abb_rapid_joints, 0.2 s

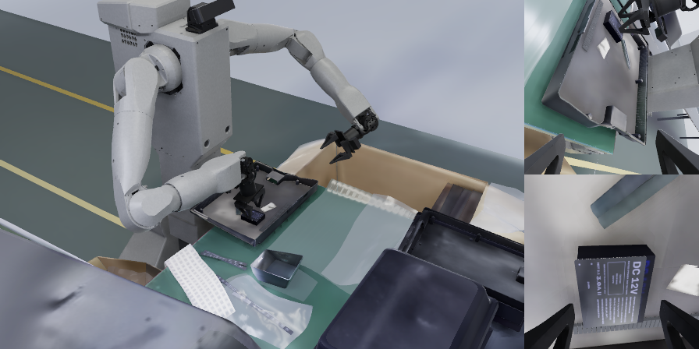R joints -42 -43 90 123 56 7 75, 302 -23 45, 12 13 -98, -3 99 12, 65. L joints 40 72 -70 -85 52 33 87, 412 332 137, -40 -83 -40, -56 -13 82, 71. Camera 1219 -1352 1309, -45 69 -56, 83 55 0
T_ROB_R: MoveAbsJ [-42.0,-43.1,89.7,123.4,56.1,6.9,74.9], vmax, fine, tool0;
T_ROB_R: g_MoveTo 65.4;
T_ROB_L: MoveAbsJ [40.1,71.5,-70.0,-85.3,51.9,33.2,86.9], vmax, fine, tool0;
T_ROB_L: g_MoveTo 70.6;

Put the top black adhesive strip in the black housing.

T_ROB_R: MoveAbsJ [-44.0,-47.7,88.5,127.3,53.1,10.1,76.0], vmax, fine, tool0;
T_ROB_R: g_MoveTo 57.7;
T_ROB_L: g_MoveTo 71.8;
